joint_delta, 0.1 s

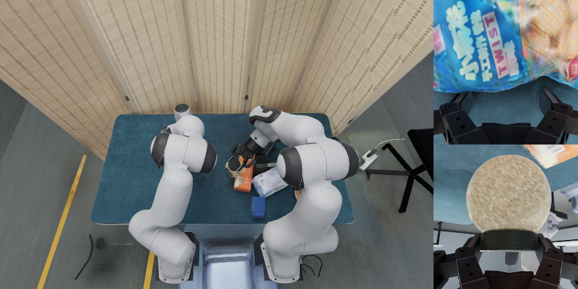R joints -1 14 7 -132 46 99 -15, 363 -39 178, -53 68 -50, -79 -62 0, 56. L joints -32 38 28 -116 -30 145 127, 583 220 21, -2 1 -100, -42 91 2, 73. Camera -122 25 1242, 49 2 -87, 0 -100 -2

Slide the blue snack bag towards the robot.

R500500500500500500500483 L484417478377517572535501
